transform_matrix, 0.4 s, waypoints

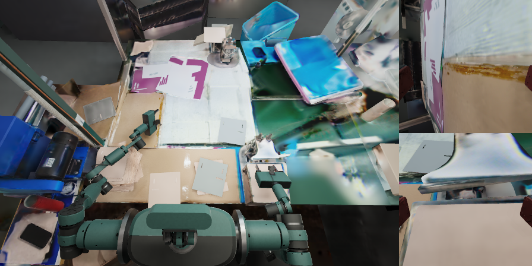R 322 -420 203, 79 0 -61, -1 -100 -2, 86. L 726 239 65, 79 -35 -50, -53 1 -85, 86. Camera 18 -36 1186, 46 -2 -89, 1 -100 2
right matrix: 0.609 -0.012 0.793 0.322 -0.020 -1.000 0.000 -0.420 0.793 -0.016 -0.609 0.203; gripper: 0.086
left matrix: -0.299 -0.533 0.792 0.726 -0.938 0.010 -0.347 0.239 0.177 -0.846 -0.503 0.065; gripper: 0.086

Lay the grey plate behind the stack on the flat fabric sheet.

right matrix: 0.610 -0.012 0.793 0.321 -0.020 -1.000 0.000 -0.420 0.792 -0.016 -0.610 0.203
left matrix: -0.292 -0.535 0.793 0.719 -0.940 0.006 -0.342 0.243 0.178 -0.845 -0.504 0.066
